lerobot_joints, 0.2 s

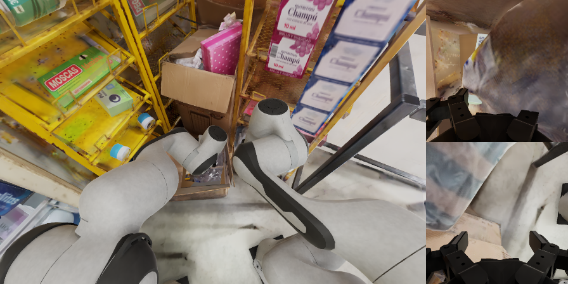R joints 1 -42 1 -154 0 112 45, 325 -222 314, -1 -1 -100, -100 -2 1, 85. L joints 15 13 -51 -129 34 129 -88, 445 -31 160, 12 26 -96, -27 -92 -28, 66. Camera 93 16 952, 50 -18 -84, -34 -94 0
{"right_j1.pos": 1.1, "right_j2.pos": -41.7, "right_j3.pos": 0.6, "right_j4.pos": -153.8, "right_j5.pos": 0.1, "right_j6.pos": 111.9, "right_j7.pos": 44.8, "right_grip.pos": 100, "left_j1.pos": 15.1, "left_j2.pos": 13.2, "left_j3.pos": -51.5, "left_j4.pos": -129.3, "left_j5.pos": 34.4, "left_j6.pos": 128.6, "left_j7.pos": -88.4, "left_grip.pos": 78}

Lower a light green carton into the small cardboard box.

{"right_j1.pos": 1.1, "right_j2.pos": -41.7, "right_j3.pos": 0.6, "right_j4.pos": -153.8, "right_j5.pos": 0.1, "right_j6.pos": 111.9, "right_j7.pos": 44.8, "right_grip.pos": 100, "left_j1.pos": 14.6, "left_j2.pos": 13.3, "left_j3.pos": -51.2, "left_j4.pos": -129.4, "left_j5.pos": 35.2, "left_j6.pos": 128.7, "left_j7.pos": -89.2, "left_grip.pos": 94}
